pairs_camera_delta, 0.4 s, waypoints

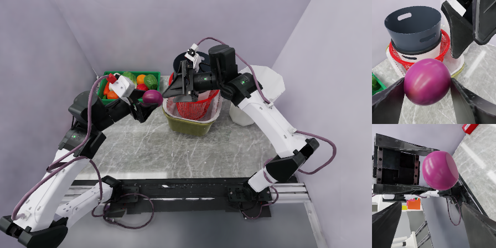R -49 -97 571, -96 3 29, 29 3 96, 89. L -127 -89 585, 74 -56 37, 67 67 -32, 64. Camera 864, 2 -51 -86

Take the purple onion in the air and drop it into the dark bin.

R: position x=+0 y=+0 z=+0 grip=+1 | L: position x=+0 y=-4 z=-11 rotation rx=+3.9 ry=+1.1 rz=+0.0 grip=-40
